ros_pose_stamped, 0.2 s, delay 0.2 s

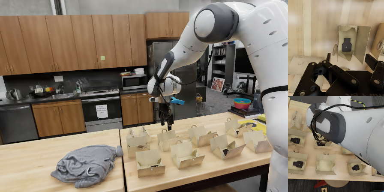R 567 116 115, -8 0 -100, -99 -7 8, 89. Camera -216 438 539, 94 -24 -25, -26 -96 -7
pose: {position: {x: 0.5673, y: 0.1157, z: 0.1148}, orientation: {x: 0.730, y: -0.682, z: -0.030, w: 0.028}}
gripper: {position: 0.0886}

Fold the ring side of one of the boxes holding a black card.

pose: {position: {x: 0.5618, y: 0.1123, z: 0.0699}, orientation: {x: 0.723, y: -0.689, z: -0.034, w: 0.035}}
